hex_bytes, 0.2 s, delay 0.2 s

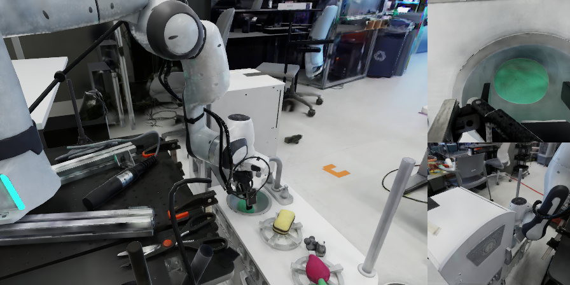R 111 666 812, 10 99 6, -35 -2 94, 81. Camera 667, 0 46 89, 100 0 0

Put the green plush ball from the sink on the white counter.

80580484B800800800115
